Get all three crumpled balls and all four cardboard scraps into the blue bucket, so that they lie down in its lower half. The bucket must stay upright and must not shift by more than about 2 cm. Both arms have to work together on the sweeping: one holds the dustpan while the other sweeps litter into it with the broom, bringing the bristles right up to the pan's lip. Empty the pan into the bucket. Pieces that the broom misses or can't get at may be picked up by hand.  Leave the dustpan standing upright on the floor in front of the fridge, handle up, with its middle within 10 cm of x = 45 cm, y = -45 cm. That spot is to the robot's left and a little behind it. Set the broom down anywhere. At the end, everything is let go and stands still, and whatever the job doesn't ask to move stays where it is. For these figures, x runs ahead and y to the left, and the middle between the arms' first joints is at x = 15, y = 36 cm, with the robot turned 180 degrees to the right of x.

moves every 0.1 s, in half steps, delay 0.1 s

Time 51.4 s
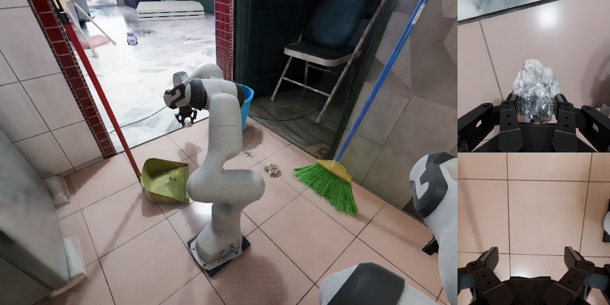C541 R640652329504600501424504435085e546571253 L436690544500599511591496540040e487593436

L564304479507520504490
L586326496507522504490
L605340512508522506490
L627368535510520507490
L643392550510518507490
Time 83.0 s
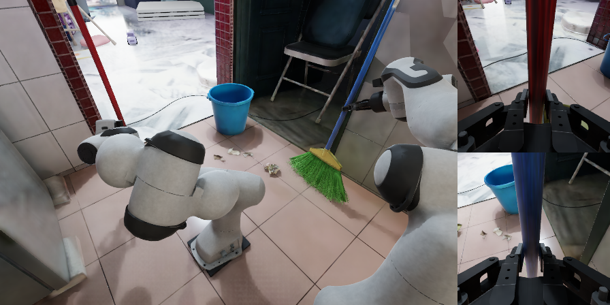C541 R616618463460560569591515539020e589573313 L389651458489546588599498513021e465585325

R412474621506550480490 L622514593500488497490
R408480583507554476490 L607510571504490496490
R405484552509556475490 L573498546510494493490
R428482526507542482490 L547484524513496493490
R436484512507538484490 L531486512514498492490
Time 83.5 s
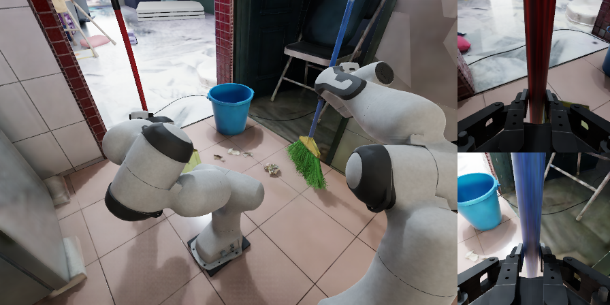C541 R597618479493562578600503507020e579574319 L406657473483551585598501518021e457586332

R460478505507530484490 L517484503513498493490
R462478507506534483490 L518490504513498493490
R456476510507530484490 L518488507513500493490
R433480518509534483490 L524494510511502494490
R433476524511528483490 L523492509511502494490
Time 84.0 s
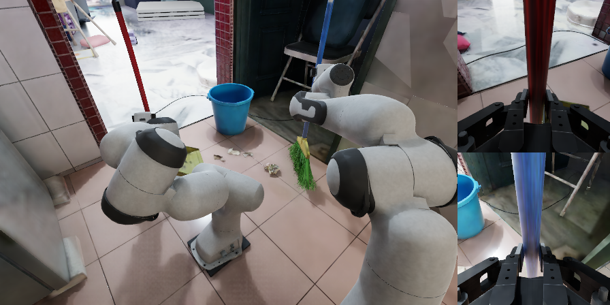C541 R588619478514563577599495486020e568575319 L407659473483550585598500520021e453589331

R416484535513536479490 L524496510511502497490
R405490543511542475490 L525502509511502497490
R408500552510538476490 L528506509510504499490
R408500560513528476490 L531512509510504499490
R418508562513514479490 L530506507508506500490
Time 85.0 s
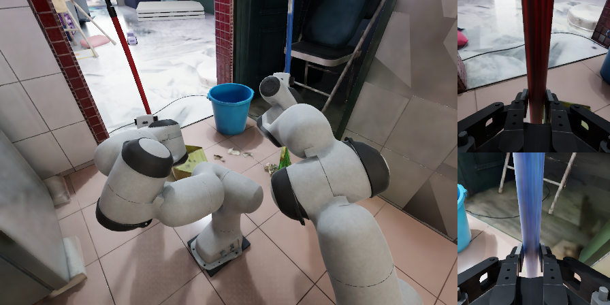C541 R561629486539557573591487461020e546587327 L409661474483548586597496522021e447595330

R391502557507502504490 L517494500506506503490
R389498562510502510490 L513498499504504501490
R386494564510502513490 L507500496
R384490564511500514490 L501498496
R379486563513496516490 L497498497
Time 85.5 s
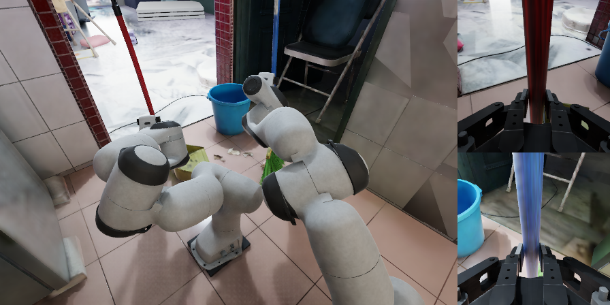C541 R546631493536558572592492461020e543594332 L412661475485546588598497519021e446598328

R375484559513492516490 L494498497
R374484552513480516490 L493498496
R375484544511470517490 L493498496
R375484536510460516490 L493498496
R378484528508452517490 L493498496
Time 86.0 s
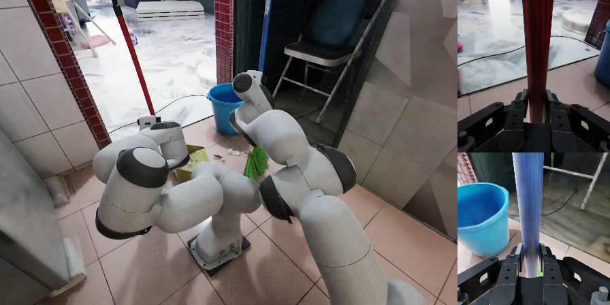C541 R529631499522559577596503471020e543600338 L412661475485546588598497518021e446598328

R380484518507450516490 L493498496
R381484508506448517490 L494498497
R380484498504450518490 L496498499
R380484492504450518490
R383486487503458517490
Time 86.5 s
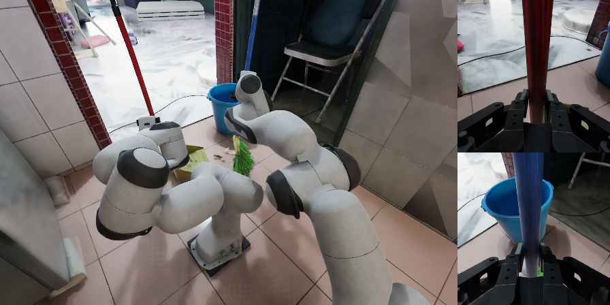C541 R511632500492560580599513501020e548601340 L411661474484546588598497519021e446598327

R386486481503466517490
R388488478500478517490
R387490477500484517490
R387492474500490517490
R387494474500494517490
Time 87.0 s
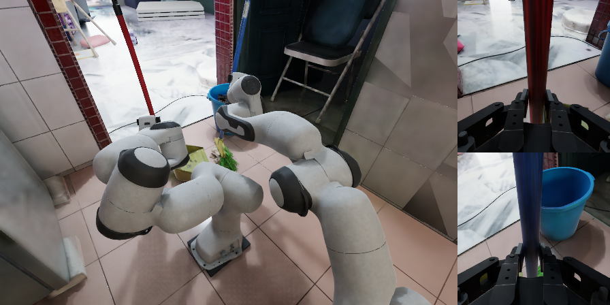C541 R494633495474560576596523514020e548601341 L412660474484546588598497519021e447598327

R390496477500498517490 L497502500
R391498478500500520490 L497504500
R404502485498500524490 L497504500
R415504491497500528490
R435490500498500527490
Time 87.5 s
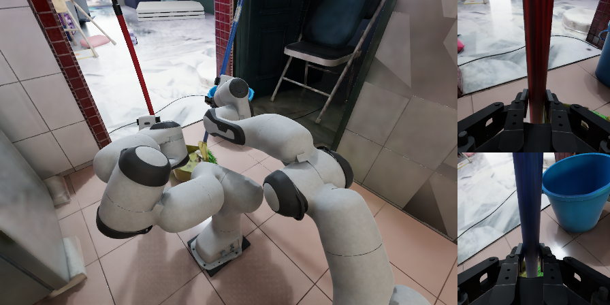C541 R478634489468559574593532515020e545602339 L411661474484546587598497519021e447597328

R448476504498502524490
R465452507500502517490
R477434508501500513490
R513434510501500507490
R547440510
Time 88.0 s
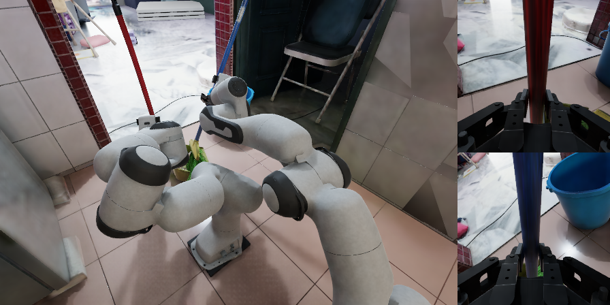C541 R475629489464558573591540513020e546601339 L411661474484546587598497519021e447597328

R598450511503500500490
R636456507
R647464498503496494490
R643466491503496494490
R606470485504496496490
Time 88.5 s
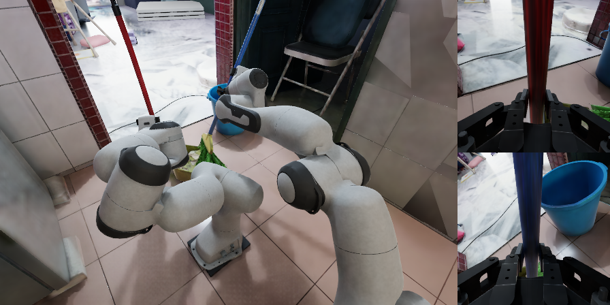C541 R502624493466558574591539512020e555595338 L411661474484546587598497519021e447597328

R571474483504496496490
R527480485504496499490
R500484489504496499490
R487484493504496501490
R486484497504496501490
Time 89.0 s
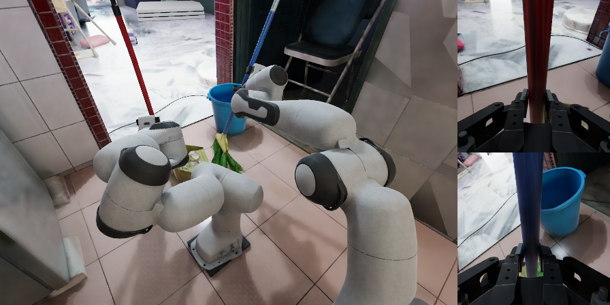C541 R510623491466559573592538512020e561590336 L411661474484546587598497519021e447597328

R490482499506496500490
R494480500506498500490
R497482500
R497486500
R497492500
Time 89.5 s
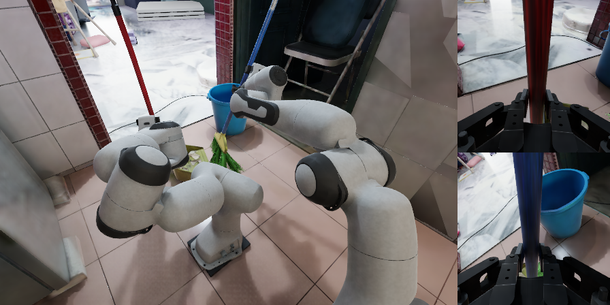C541 R509621491465557574592538514020e561589335 L411661474484546587598497519021e447597328

hold
hold
R497504500
hold
hold
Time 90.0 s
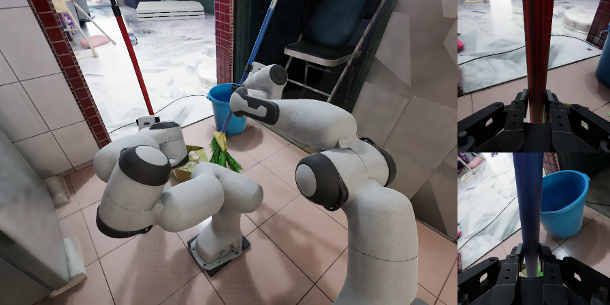C541 R508620491465557574592538514020e561589335 L411661474484546587598497519021e447597328

hold
R503500503
R503500503
R503500503
R525488503 L480490489503500494490
R548476500 L459480479504500487490
R591454492 L431466464509500477490
R627438481 L406452447510498470490
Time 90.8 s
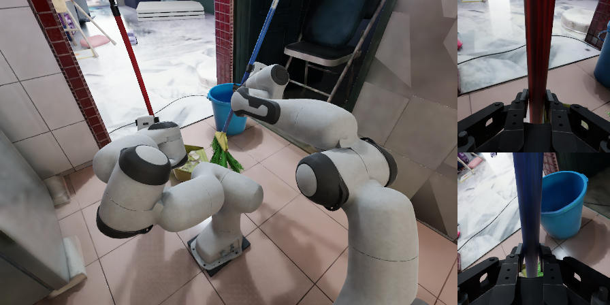C541 R513619492465556575592538514020e563587334 L409661474488546588598493517021e450595327

R649438451487498487490 L410410454510498473490
R653444425472494474490 L427374468507498479490
R642462393458492460490 L456330493503500483490
R629472375451492450490 L482302513499502487490
R625486365448494442490 L493292521496504490490
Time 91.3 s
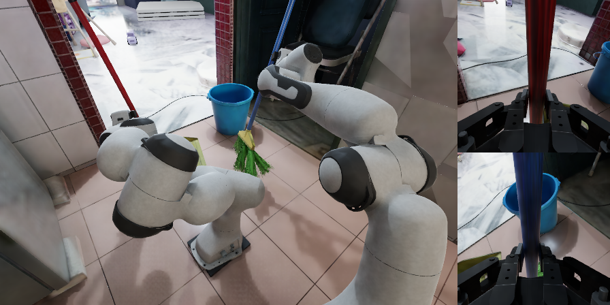C541 R540609482472571565596526512020e571580326 L397640468494540591598484514021e465585327

R628496365448496439490 L493294521493506493490
R632502369448498439490 L490298521493506493490
R637502376448498439490 L486296523496506493490
R638508386449498437490 L493302547496506493490
R636510393449496437490 L501310572497506494490
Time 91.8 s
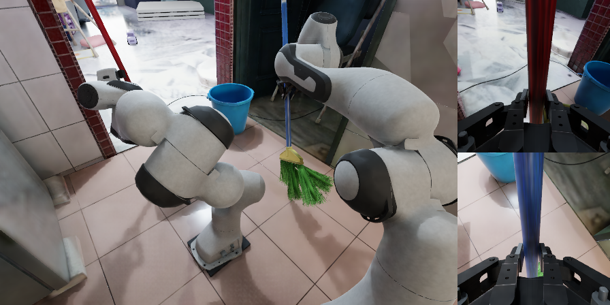C541 R562608456501593536599494513020e573573317 L397604474500542591599485507021e478574336

R634522402449496437490 L522338610494504497490
R629532406448498436490 L542364642493502501490
R631550407455498440490 L557402671493502504490
R631566407459500445490 L565432686493502504490
R632598409468500453490 L561454690496498504490
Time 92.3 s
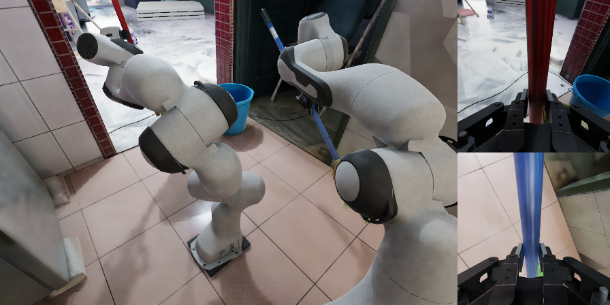C541 R584615439532594508591467524020e573572315 L406582498503545589600491501021e479567353

R636618399472500457490 L557462691500496503490
R629636400476500462490 L554464691501496501490
R624646403480498463490 L553464690501496501490
R612654412483498463490 L551462691501496504490
R605658419485500465490 L550462693501496507490
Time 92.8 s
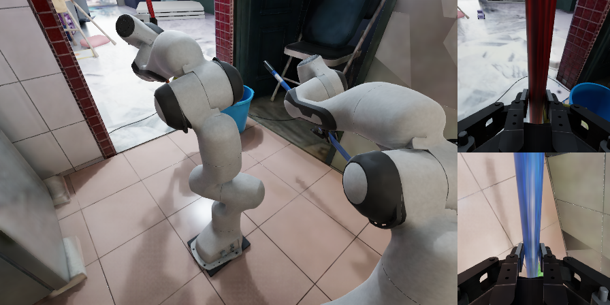C541 R604643425550586493583455531020e575570312 L420581533503547588600496499021e483565382

R598660426486500466490 L551464697503498509490
R597658433486498466490 L552468698501500507490
R597658441486498466490 L562468686500500511490
R598660448486498466490 L565466672498500516490
R596660455486498466490 L590452625497498525490
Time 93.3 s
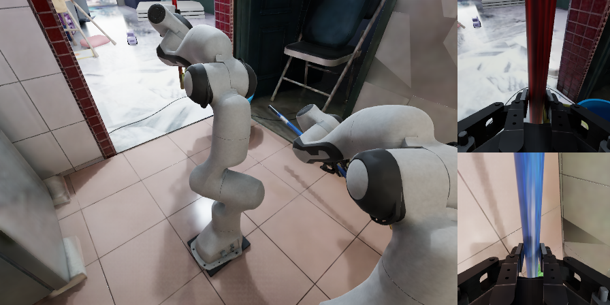C541 R619675410563576484575446537020e577572315 L436579567499548588600508497021e495572411

R595656460486498469490 L613436583498496535490
R582636472487498470490 L621434543497494540490
R569614482490498473490 L624430521500494540490
R551582497494496480490 L606440508500494531490
R537558509499496484490 L583452505500492528490
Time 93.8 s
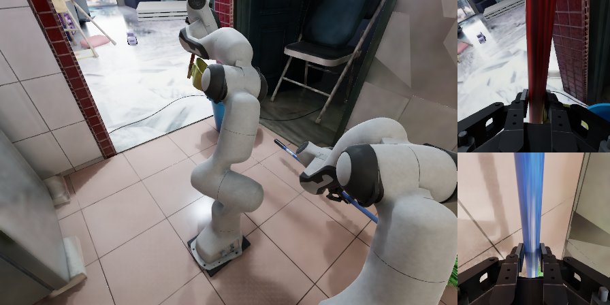C541 R631703401571566477568441543020e580580326 L465571579488549586593535493021e505578421

R528540517503496489490 L562464506498490524490
R525532523506496489490 L551470509500490523490
R522534526506496489490 L551474512500490523490
R522542526504496490490 L554476514501490524490
R522548526504496490490 L556480515501488524490
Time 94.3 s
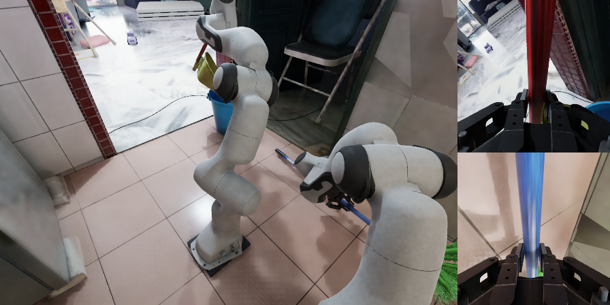C541 R632711400573565476567440544020e581584331 L482567580480547586585552491021e514579420

R521550527506496492490 L559482515501488524490
R521538527506496492490 L558486513500488523490
R520528526504496493490 L556490515500488523490
R518520524501496493490 L542494512498488521490
R520514523501496493490 L530494510498488518490
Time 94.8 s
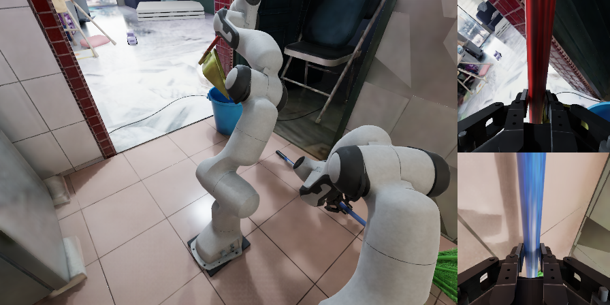C541 R632715400573564477567439542020e581587334 L501566583472543586575566491021e522583421

R520512523501496493490 L501494507500488511490
R518512521501496493490 L479492504501488504490
R517510517501496493490 L462492501501488499490
R513508513 L453490498500488497490
R506504506 L455490497501488496490
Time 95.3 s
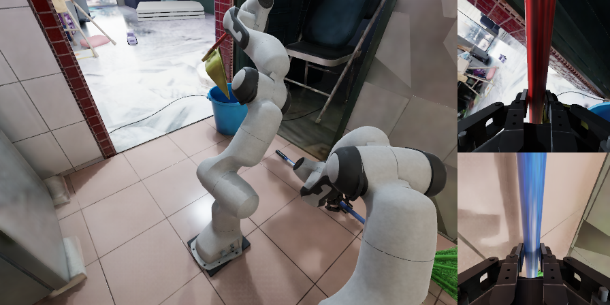C541 R635716403575563479565437543020e581589336 L507566584469542585570571491021e525586423

L456492498501488496490
R497502497 L463492500501490496490
R496502496 L475496503500494497490
R496502496 L489498503
R496502496
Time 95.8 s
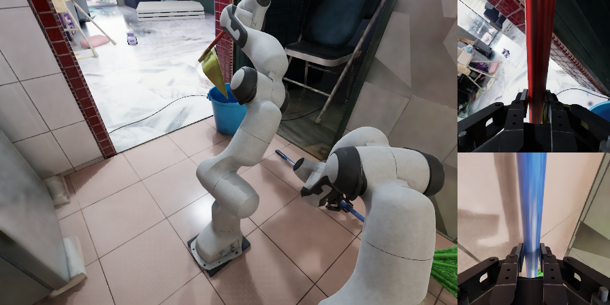C541 R635717404576562479564436543020e582589337 L500565583465542584572570495021e524586423

R496502496 L507502504
R496502496 L510504504
R496502496 L506504503
R496502496
R496502496
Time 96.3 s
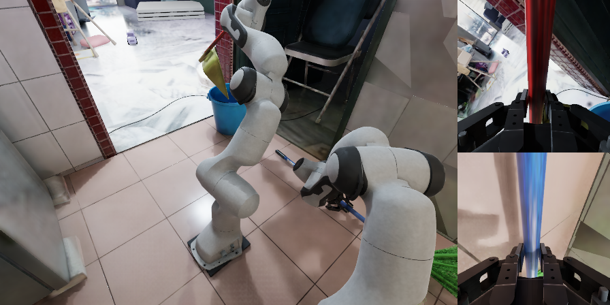C541 R635717404576562479564436543020e582589337 L502565584466542584572569495021e524586424

R496502496 L496498499
R496502496
R496502496
R496502496
R497502497
R497502497
R499502496
R499502496499500501514 L477490491500504500490
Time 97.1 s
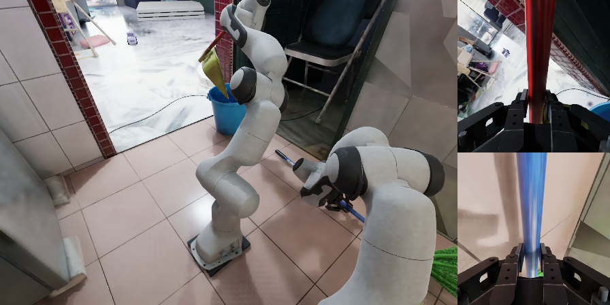C541 R635717404576562479564436543020e582590337 L501565584465542584572569495021e523585424

R497502497499500501514 L456480484500508500490
R497502497499500501527 L415466466500516503490
R500500497500500503521 L383458447500524503490
R490476507501502501512 L351474426499524493490
R477454514 L338496410499522484490
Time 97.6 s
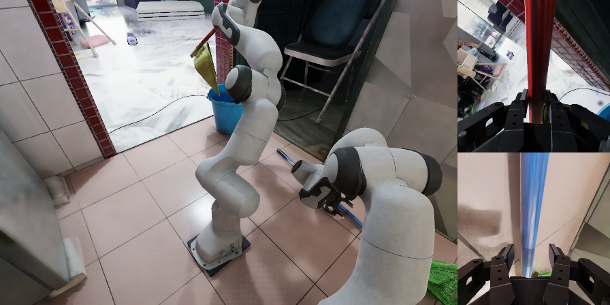C541 R633719402575562479564437545047e581590337 L485557580466539586569572494021e517581420

R463438520 L335524404500514472490
R452424519 L345548406503508463490
R449402519 L358570407505504459490
R449384517 L368584409506500458490
R455366514 L373596406506498458490
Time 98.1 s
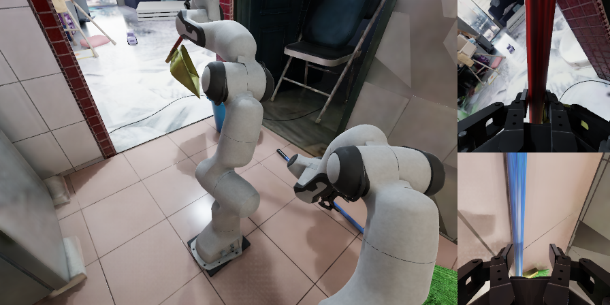C541 R626710406575562479564437544047e580586333 L448559562469542586580560500021e502570405

R458354511 L379604403506498458490
R467370507 L385610400506498458490
R473390504 L392616399507498456490
R483428500 L397618399509498455490
R490460496 L402620400512498455490
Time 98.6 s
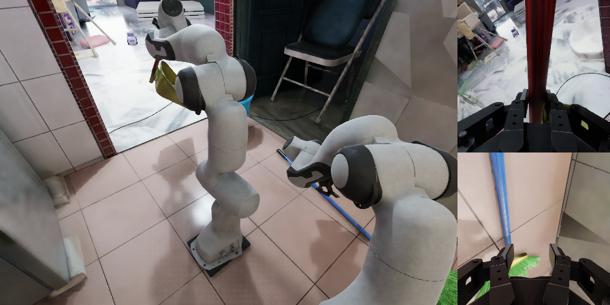C541 R620689408576562480564437544047e577579326 L417573543469545584590542511021e487565391

R494482494 L402620400512496455490
R496490493 L403622402512494458490
R496490493 L406624402512494458490
R496490493 L409626405513496459490
R496490496 L420624399513496465490
